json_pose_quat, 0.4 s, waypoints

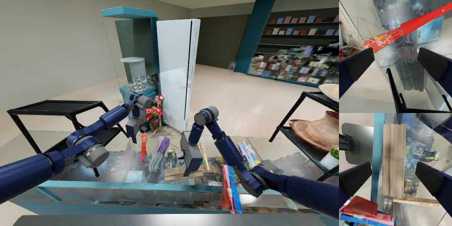R 437 -76 94, -2 14 -99, 99 13 0, 85. L 647 204 87, 7 11 -99, -95 31 -3, 85. Base. Camera 111 0 658, 82 0 -58, -1 -100 0
{"right": {"position": [0.437, -0.076, 0.094], "rotation": [0.053, -0.658, -0.750, -0.045], "gripper": 0.085}, "left": {"position": [0.647, 0.204, 0.087], "rotation": [0.061, -0.587, 0.807, 0.024], "gripper": 0.085}, "base": [0.000, 0.000, 0.000]}

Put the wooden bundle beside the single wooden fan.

{"right": {"position": [0.433, -0.085, 0.047], "rotation": [0.053, -0.667, -0.742, -0.043], "gripper": 0.086}, "left": {"gripper": 0.086}}
